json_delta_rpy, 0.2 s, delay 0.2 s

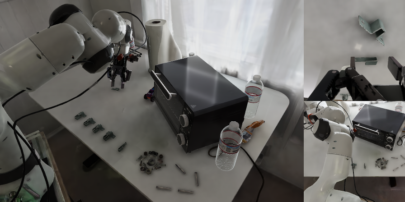R 463 392 18, -41 -29 -86, 59 -81 0, 59. Camera 190 -541 647, 35 70 -62, 86 -51 -9

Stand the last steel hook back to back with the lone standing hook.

{"arm": {"rotation": {"roll": -0.1, "pitch": -0.1, "yaw": -0.3}, "grip": 0.00}}
